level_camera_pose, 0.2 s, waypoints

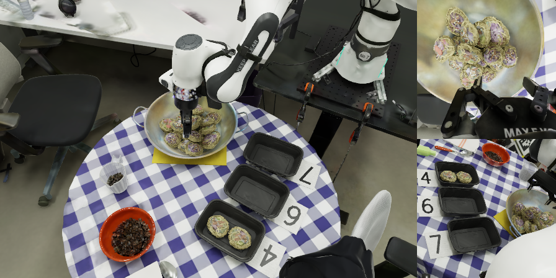R -82 832 675, -9 100 -2, 13 -1 -99, 88. Camera 958, 0 80 60, 100 0 0
R479708419491600498513499401088

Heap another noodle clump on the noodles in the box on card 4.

R478707428487599496524500403088
